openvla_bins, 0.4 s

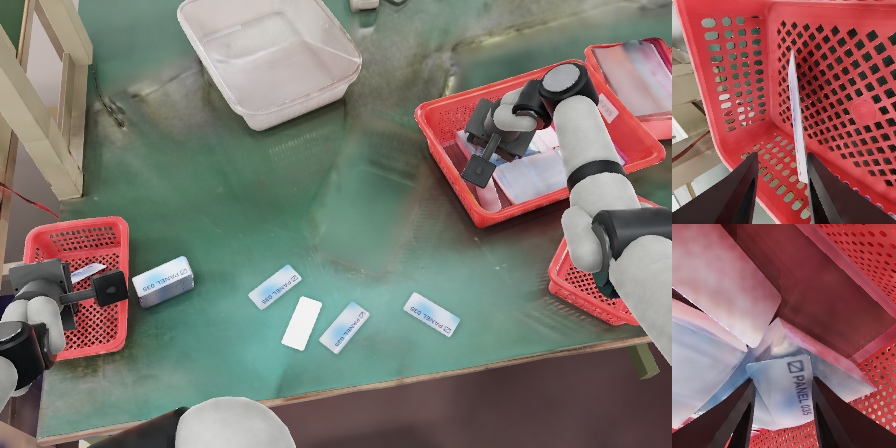R 267 -129 1016, 3 29 96, -87 -46 16, 36. L -416 82 877, -21 -22 95, 11 96 25, 30. Camera 850, 0 -52 -85

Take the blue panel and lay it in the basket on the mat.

123 123 115 144 85 95 0 133 130 104 128 128 128 85
